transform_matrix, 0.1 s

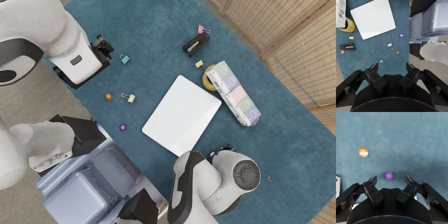R 460 -213 34, 0 0 -100, -100 -8 0, 85. L 328 248 304, 0 1 -100, -100 1 0, 85. Camera 376 -20 841, 7 8 -99, 78 -62 0
right matrix: 0.077 -0.997 -0.001 0.460 -0.997 -0.077 -0.003 -0.213 0.003 0.001 -1.000 0.034; gripper: 0.085
left matrix: -0.008 -1.000 0.000 0.328 -1.000 0.008 0.006 0.248 -0.006 0.000 -1.000 0.304; gripper: 0.085

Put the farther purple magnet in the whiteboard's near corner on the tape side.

right matrix: 0.060 -0.998 -0.001 0.466 -0.998 -0.060 0.000 -0.211 0.000 0.001 -1.000 0.020
